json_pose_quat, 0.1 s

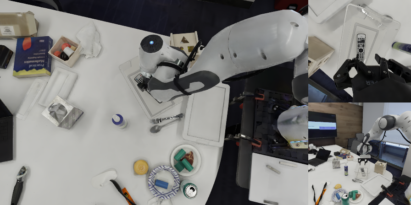R 651 -81 146, 2 1 -100, 54 84 2, 64. Camera 569 233 992, 5 -26 -96, -98 -20 0
{"arm": {"position": [0.651, -0.081, 0.146], "rotation": [0.006, 0.280, 0.960, 0.009], "gripper": 0.064}}

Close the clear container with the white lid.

{"arm": {"position": [0.571, -0.038, 0.179], "rotation": [0.000, 0.225, 0.974, 0.001]}}
